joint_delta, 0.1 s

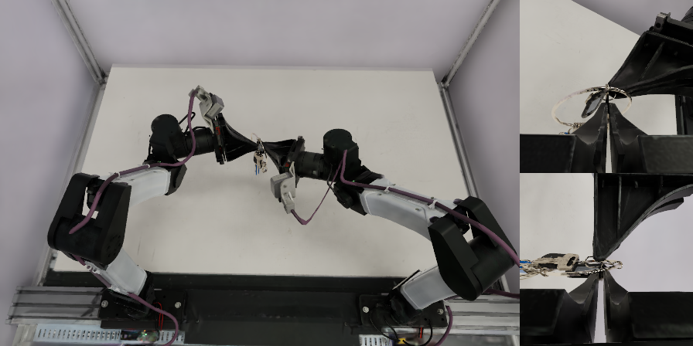R joints 35 87 45 28 -38 -81, 323 17 212, 28 94 -20, 33 10 94, 1. L joints -16 93 43 56 58 -27, 333 54 213, 27 -96 -2, -90 -26 36, 2. Camera -171 21 956, 50 1 -87, 2 -100 0

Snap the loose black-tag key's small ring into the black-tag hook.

R502499497481492499499 L500500500500501500498
